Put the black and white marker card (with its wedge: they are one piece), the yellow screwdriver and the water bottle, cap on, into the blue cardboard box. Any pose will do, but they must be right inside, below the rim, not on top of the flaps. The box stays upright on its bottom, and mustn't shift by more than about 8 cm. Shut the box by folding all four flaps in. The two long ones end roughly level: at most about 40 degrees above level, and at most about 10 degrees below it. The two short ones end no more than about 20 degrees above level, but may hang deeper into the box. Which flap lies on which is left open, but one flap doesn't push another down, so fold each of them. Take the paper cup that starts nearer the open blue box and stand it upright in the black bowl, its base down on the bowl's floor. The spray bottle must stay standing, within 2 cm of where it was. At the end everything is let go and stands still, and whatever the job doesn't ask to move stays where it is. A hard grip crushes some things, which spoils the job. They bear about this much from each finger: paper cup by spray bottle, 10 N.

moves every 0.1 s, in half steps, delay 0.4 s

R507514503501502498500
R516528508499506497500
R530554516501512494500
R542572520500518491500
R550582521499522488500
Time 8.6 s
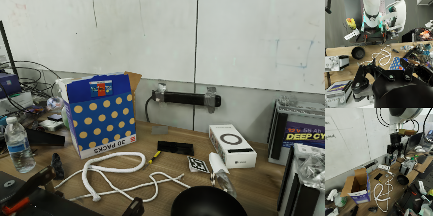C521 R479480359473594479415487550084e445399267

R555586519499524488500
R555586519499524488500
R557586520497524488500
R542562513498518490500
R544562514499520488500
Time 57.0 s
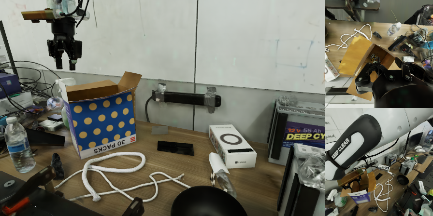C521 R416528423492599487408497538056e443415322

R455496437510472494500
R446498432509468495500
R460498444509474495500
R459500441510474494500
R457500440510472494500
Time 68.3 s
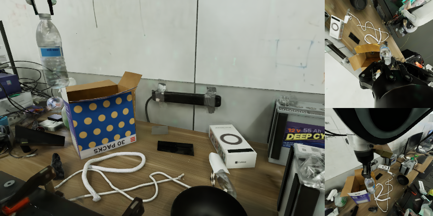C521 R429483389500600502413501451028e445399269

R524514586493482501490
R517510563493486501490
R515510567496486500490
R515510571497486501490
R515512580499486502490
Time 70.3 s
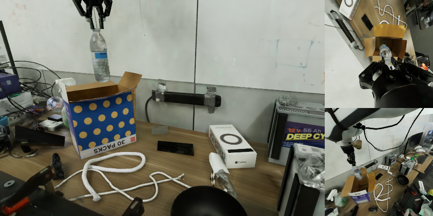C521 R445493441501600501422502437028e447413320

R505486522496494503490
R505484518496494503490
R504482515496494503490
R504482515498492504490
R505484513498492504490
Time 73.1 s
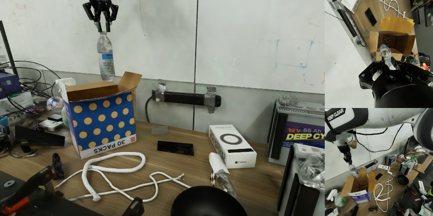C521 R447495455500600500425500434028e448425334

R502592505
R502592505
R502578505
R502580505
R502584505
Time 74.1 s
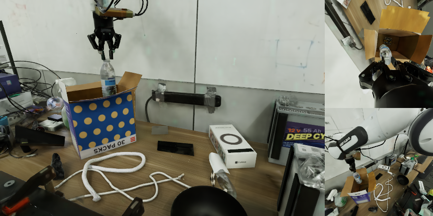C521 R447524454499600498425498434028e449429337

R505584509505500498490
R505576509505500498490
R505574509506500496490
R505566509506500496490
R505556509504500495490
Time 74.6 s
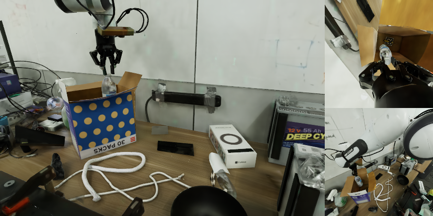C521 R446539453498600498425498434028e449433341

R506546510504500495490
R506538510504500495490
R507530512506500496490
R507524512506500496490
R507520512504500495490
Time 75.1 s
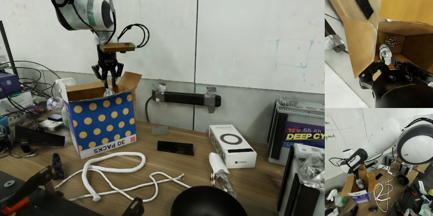C521 R446553453498600498424497435028e450438344

R506518510504498495490
R506518511504498495490
R507520514504498495490
R507518514505498494490
R507512514507498494490
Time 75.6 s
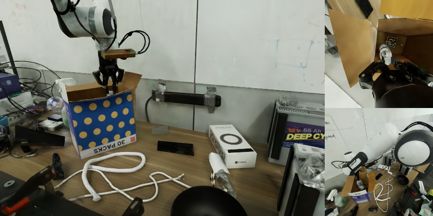C521 R446558453497600498424497435028e450440345

R507508514504498495490
R507508512504498495516
R507508512504498495516
R507508512504498495516
R506508510504498495508
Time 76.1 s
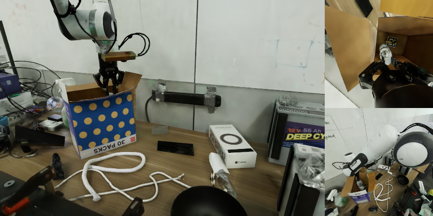C521 R446560453497600498424497435028e450441346

R505504509
R502500505
R501496503
R501496503
R500496500
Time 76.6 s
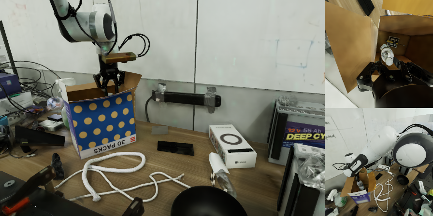C521 R447561454499600500425499434044e450442346

hold
hold
hold
hold
hold
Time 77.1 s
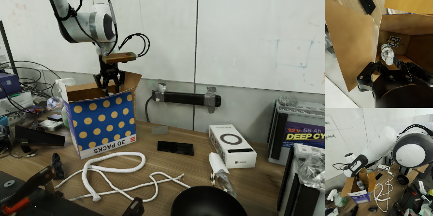C521 R447561455499600501425500434044e450442346

hold
R499482497
R499464497
R499420497
R501382494
R535366492496498500460
R566368491496496500460
R587398490496494500460
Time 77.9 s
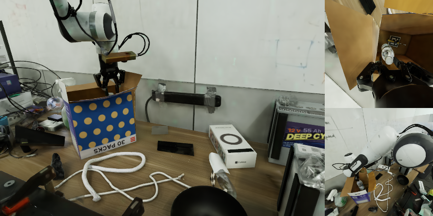C521 R447560455499600502425501434044e450441346

R597428490495492502470
R595450491494492504480
R562470491494492504490
R558470494496492505500
R556466498496490505500
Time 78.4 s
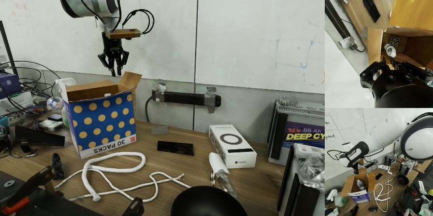C521 R456538457501600502425503434015e452434341

R569460499496490505500
R555468500497492505500
R564480506497492505500
R567494512497490507500
R566502515497490507500
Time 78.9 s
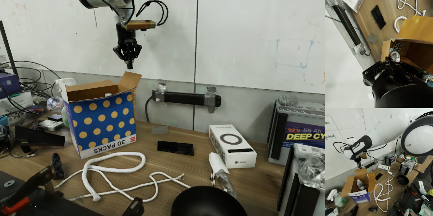C521 R470532457502600501426503433000e457434340

R546536519497490507500
R524568520497492507500
R504586520497492507500
R490598513499494506500
R483598508501494507500
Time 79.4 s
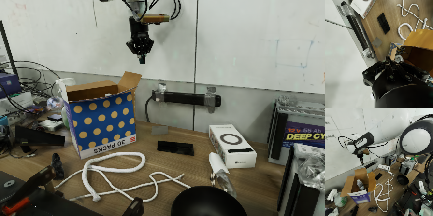C521 R484528458503600501427503431000e461436341

R482578505502494505500
R461536484502494505500
R442498468502494505500
R437476459502496505500
R427464444
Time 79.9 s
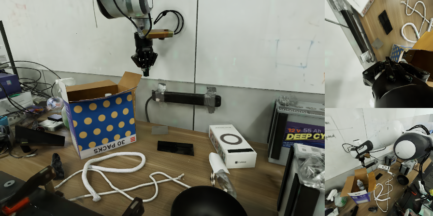C521 R486543459502600499428501430000e462443345

R421460432
R429466431
R421488432
R418508435
R425518443
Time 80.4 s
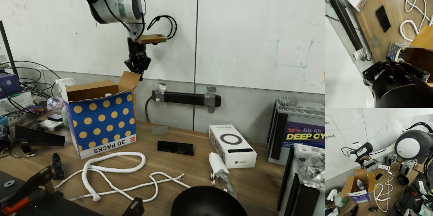C521 R477545456502600499430501429000e460440344

R427538453
R432552461
R450544470
R463542476
R473542483
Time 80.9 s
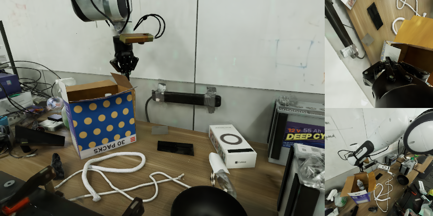C521 R464545449501600499430500429000e456432339

R482532487
R486524491
R485498491502494501500
R483476490503488499500
R468444478504472495500
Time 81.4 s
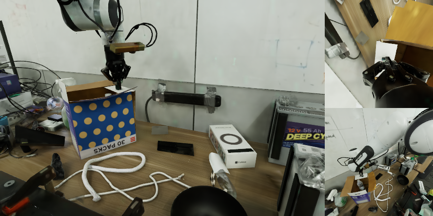C521 R457553445501600499430500429000e453431339

R454414467508460493500
R435406450509450491500
R422410437507446490500
R417428428507446490500
R418444426507446490500
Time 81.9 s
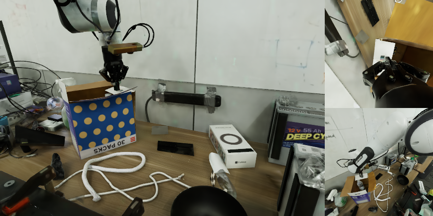C521 R455551445503600501434502425000e452430338

R439464436506458492500
R441466437506458492500
R440466439506456492500
R450468448505462494500
R442464444505460494500
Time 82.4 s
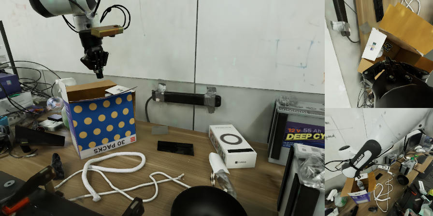C521 R440538439509599507459510409000e448419328

R439460442506456492500
R447466449506462492500
R442466444506460492500
R437466442507456490500
R449472449504462491500
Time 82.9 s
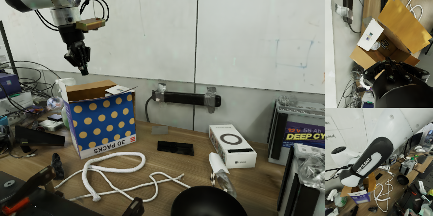C521 R429533432512598513481515403000e445413320

R444478445504458491500
R440486441506454492500
R453492449505462494500
R451508444506462492500
R451524444507460490500
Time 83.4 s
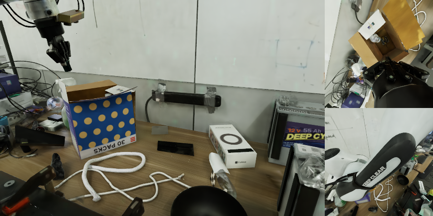C521 R417527425514597519504519402000e442409313

R458526449504464491500
R472548460503474495500
R488564474501484498500
R496570485502492501500
R523562508
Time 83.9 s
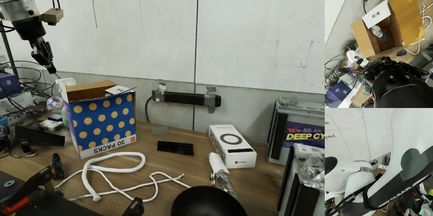C521 R406529418514596526528521406000e440407309

R546544528
R543524531
R553516543
R558516550
R555516548
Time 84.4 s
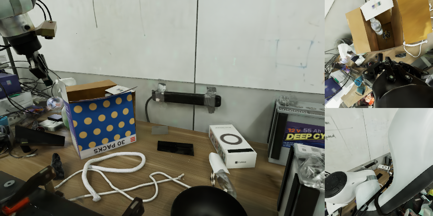C521 R405539414514595528536521409000e440408312

R554538545
R548560543499494502500
R535560534499494502500
R524562529499494502500
R517558526499494502500
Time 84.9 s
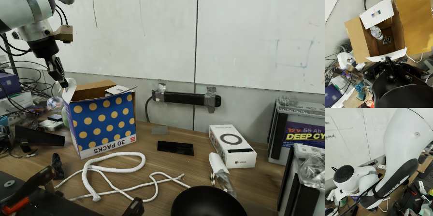C521 R416541421514595528534522409000e442411316

R508540521
R503524517
R497498512
R490476506
R482438496
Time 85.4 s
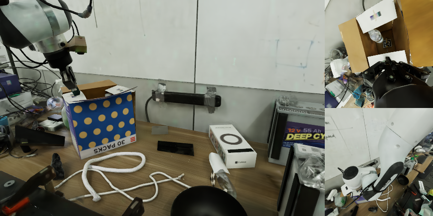C521 R423551425514595528535521409000e443415323

R476406486
R479402479
R487410472
R498442471
R506472469
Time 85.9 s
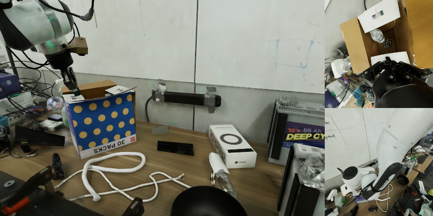C521 R421550427513595529536523409000e443416324

R508490473494498499500
R509498476494498499500
R506498478494498499500
R505496480
R504494482
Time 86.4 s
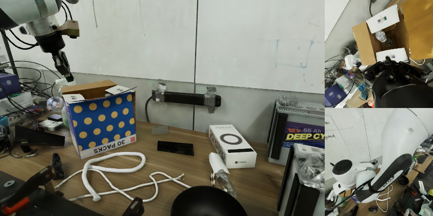C521 R418537426513594530536524410000e443411317

R503494488
R503494493
R502498496
hold
hold
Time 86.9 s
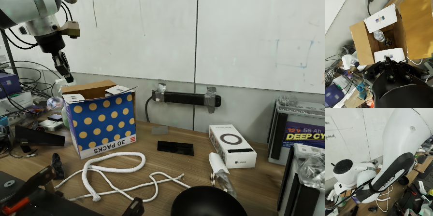C521 R419537424513595528536522409000e444410316

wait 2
R498502504
R498502504
R498502504
R498502504
R498502504
R486504511504502497500
R474508519505506494500
R448516531511512485500
R429522544515516478500
R425526551515518478500
R421530560517520477500
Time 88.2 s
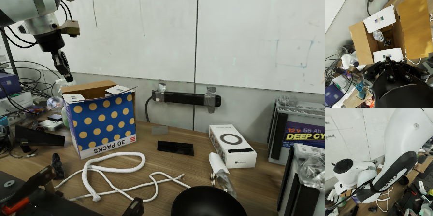C521 R419537423514595528536521409000e443410315

R423530565518520475500
R426530567519520474500
R423532570521520474500
R419532573522522473500
R421532573521520474500
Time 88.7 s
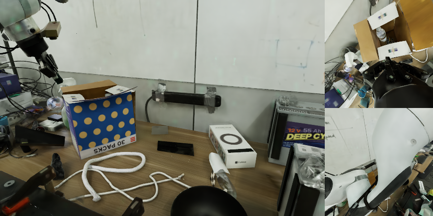C521 R407539427527591532531524408000e436414320

R429542580522520473500
R437554587524520473500
R454550578521516479500
R487560575516510485500
R520566571513506491500
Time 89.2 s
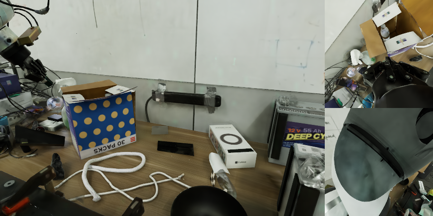C521 R393543434544582536524527407000e424425329

R527548559510504494500
R535544556509502495500
R534542556510500498500
R530538554509498500500
R529534551509496500500
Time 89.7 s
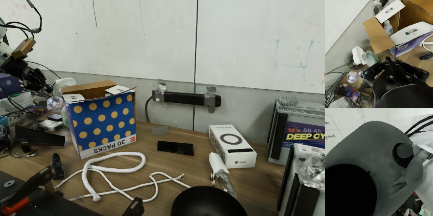C521 R388551442554576537520530407000e414438337

R515526543507496499500
R503516532506496501500
R493494525506496501500
R490476522506494501500
R495442515506494501500
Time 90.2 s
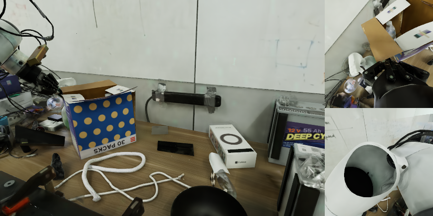C521 R397558449557574536519531407000e415444341

R501412507504494500500
R519392491503496499500
R540386470
R562408447
R574432431
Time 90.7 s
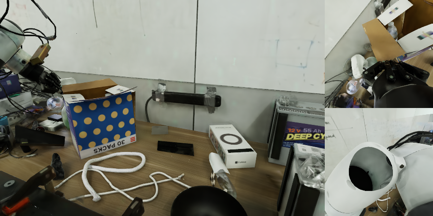C521 R397556452556574537518533407000e416444341

R567458432
R564484426
R559502422
R550510431502494501500
R548524432504496502500
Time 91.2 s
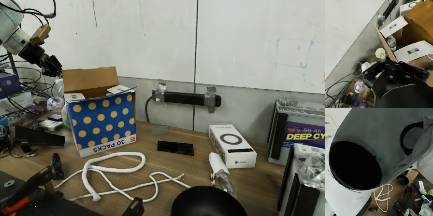C521 R405539449557573538518534408000e421432334

R544534435505496503500
R531526453505496503500
R524526463505496503500
R518522471505498503500
R511514481507498503500
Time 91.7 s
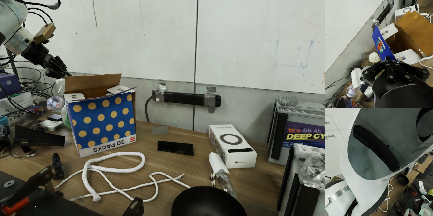C521 R414540438557574536519531407000e426423329

R507508490507498503500
R499492493507498503500
R494480495505496503500
R485462491505496503500
R475446484505496503500
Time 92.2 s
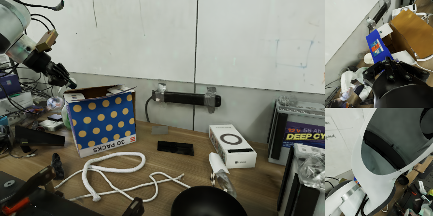C521 R418545431557573537520531407000e427421327

R474446479
R478452476
R489468477
R495482482
R500492487
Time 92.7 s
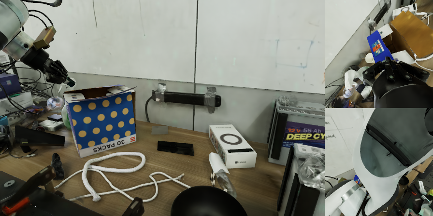C521 R417541431556573539520533408000e428419325

R501494487
R501494489
R500494491
R500494491
R499494493
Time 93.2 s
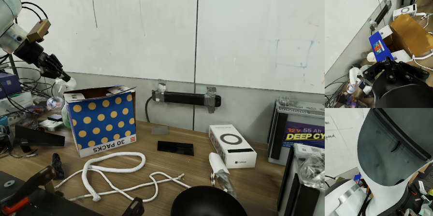C521 R415537429555573540520534408000e428417322

R502496496
hold
hold
hold
hold
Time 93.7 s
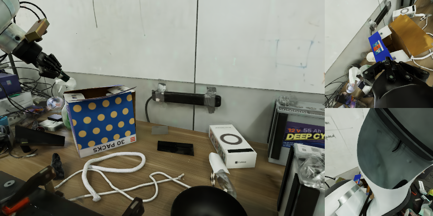C521 R414536428556573539521534408000e428416321

R496502503
R496502503
R496502503
hold
hold
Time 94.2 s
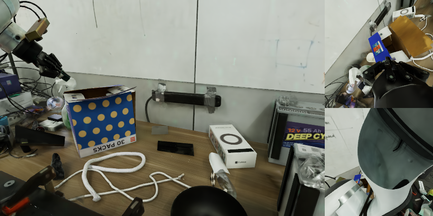C521 R415536428556573539521534408000e428415320

R503504488498496499500
R507504475495492497500
R514508447488482497500
R520506425486474496500
R521502423488472497500
R525498414488470497500
R529496410486468496500
R529498414486468496500
R531498411486466496500
R532498409485466495500
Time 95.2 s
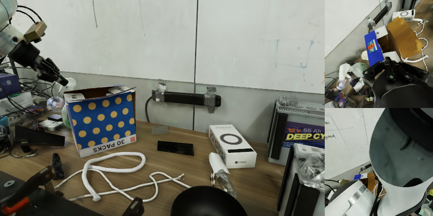C521 R417538418554574539531526408000e430412316

R530498412486468496500
R529498410486466496500
R529498410486464496500
R527498413486466496500
R536506418486466496500
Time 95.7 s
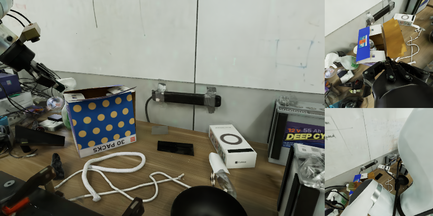C521 R421540402551576540548514413000e435406306

R543516423486466496500
R538516443490474498500
R542532478494482499500
R543546511497490501500
R531540523499494502500
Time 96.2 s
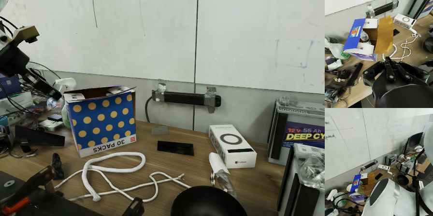C521 R426542386546578541564503423000e439402296

R533550533
R531556543
R531552548502498505500
R529548547501500507500
R517536534501500507500
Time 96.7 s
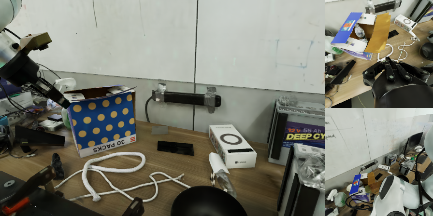C521 R434547382545579542571498429000e441402296

R505526527501500507500
R493502523502500505500
R486484524502500505500
R481452535502500505500
R474424545
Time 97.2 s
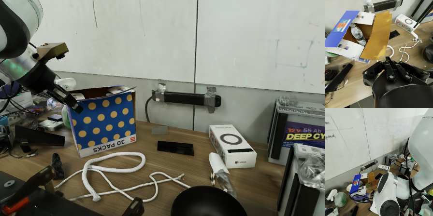C521 R440552386545579542571497430000e441405303

R469410567
R465408583503496504500
R463432593
R463458598
R469482580
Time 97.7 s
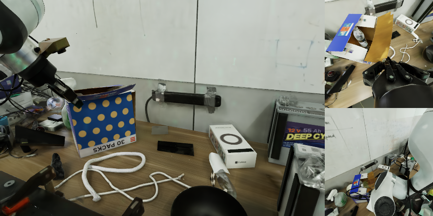C521 R439549390544580541570498428000e441404303

R463516578
R456542579
R460548572
R460562565
R464570558
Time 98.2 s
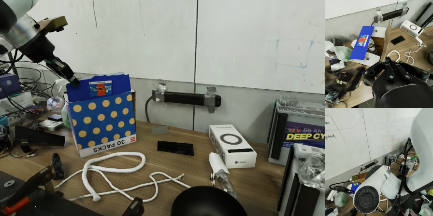C521 R433535405541580543571501430000e441404301

R471568548
R476564542
R482546534
R487528527
R486498520501502503500
